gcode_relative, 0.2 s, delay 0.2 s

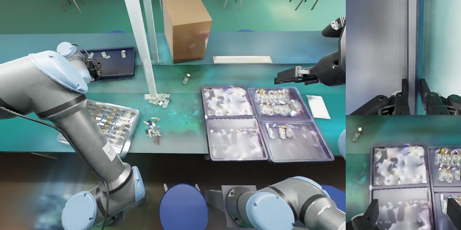R 369 -362 418, 46 0 -89, -1 -100 -1, 88. L 743 517 34, 32 3 -95, -94 -9 -32, 19. Camera 77 -2 766, 45 1 -89, 0 -100 -1

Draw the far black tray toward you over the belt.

T2 G91 G1 X-8.5 Y-0.4 Z-2.6 A0.0 B0.0 C0.0 S0.0
